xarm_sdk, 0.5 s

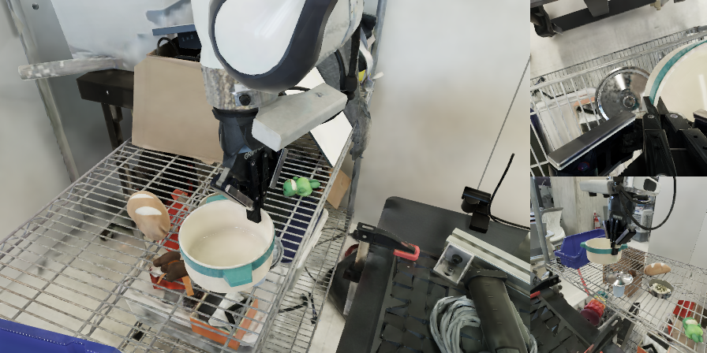R 490 20 172, -12 7 -99, 20 98 4, 4. Camera 286 401 564, 36 -71 -61, -89 -45 0
arm.set_servo_cartesian([490.3, 20.5, 171.9, 177.4, -7.8, 168.6])
arm.set_gripper_position(43)

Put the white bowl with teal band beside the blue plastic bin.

arm.set_servo_cartesian([547.6, 127.3, 94.0, 176.0, -8.0, 141.8])
arm.set_gripper_position(0)
